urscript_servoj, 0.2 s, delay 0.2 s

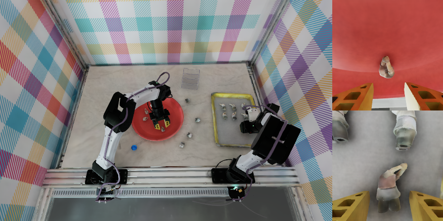R joints -34 88 40 -27 -13 -37, 251 -435 19, 32 4 -95, 8 -100 -1, 42. L joints -36 130 99 -76 24 -49, 259 34 42, -44 -17 -88, 30 -95 4, 33. Camera -168 -3 946, 50 2 -86, -1 -100 -2
servoj([-0.5991, 1.5421, 0.6955, -0.4660, -0.2198, -0.6434]) # right
rq_move(140) # right
servoj([-0.6317, 2.2605, 1.7356, -1.3197, 0.4136, -0.8622]) # left
rq_move(164) # left

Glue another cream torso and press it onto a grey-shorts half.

rq_move(138) # right
servoj([-0.6220, 2.2947, 1.7025, -1.2753, 0.4403, -0.8900]) # left
rq_move(166) # left
